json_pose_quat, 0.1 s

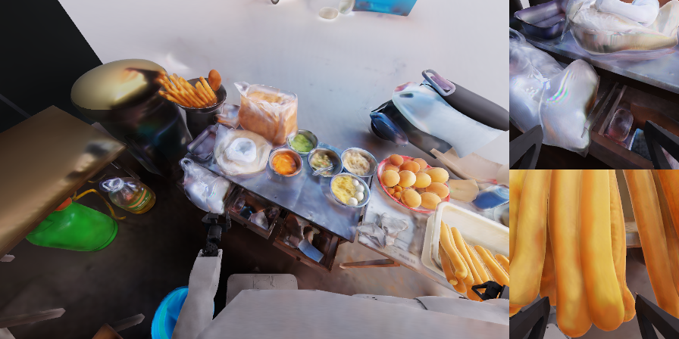R 107 -722 291, 23 -19 -96, -62 -78 1, 73. L 447 243 116, 94 0 -34, 0 -100 0, 89. Base. Camera 161 60 993, 53 0 -85, 0 -100 0
{"right": {"position": [0.107, -0.722, 0.291], "rotation": [0.053, 0.933, -0.326, 0.139], "gripper": 0.073}, "left": {"position": [0.447, 0.243, 0.116], "rotation": [0.000, -0.818, -0.001, -0.575], "gripper": 0.089}, "base": [0.000, 0.000, 0.000]}

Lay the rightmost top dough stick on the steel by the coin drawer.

{"right": {"position": [0.116, -0.722, 0.282], "rotation": [0.047, 0.936, -0.322, 0.130], "gripper": 0.075}, "left": {"position": [0.447, 0.244, 0.116]}}
